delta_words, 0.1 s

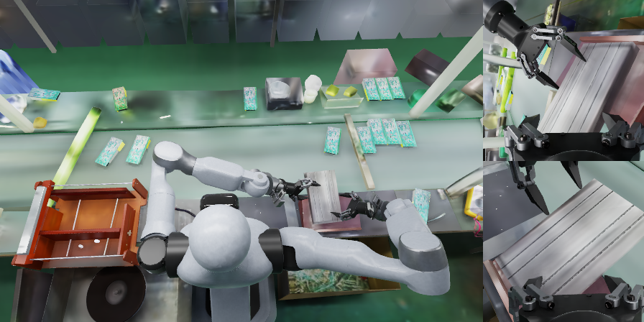R 428 1145 408, -47 79 40, 53 -11 84, 90. L 325 1102 448, 87 48 9, -44 85 -29, 90. Camera 1247, 1 88 48, 100 -1 0

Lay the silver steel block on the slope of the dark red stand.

R left 24 near 4 tipaway 1 ccw 2 tipleft 2 close 1 L right 12 up 22 near 4 tipaway 1 tipright 4
